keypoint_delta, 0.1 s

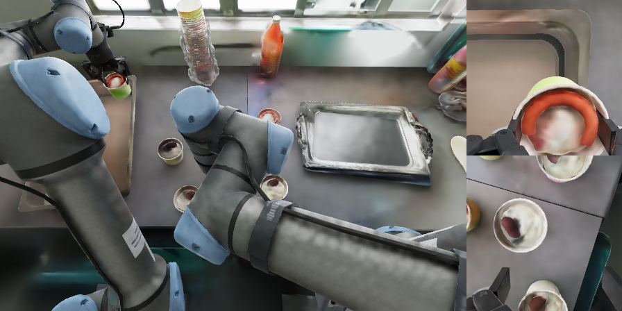R -32 584 253, 11 99 3, 27 0 -96, 87. L -433 615 654, 0 100 0, 99 0 16, 70. Camera 748, -1 87 49, 100 1 0

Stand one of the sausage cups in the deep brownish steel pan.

R437544497509501497460501490 L426515508495501498504501500
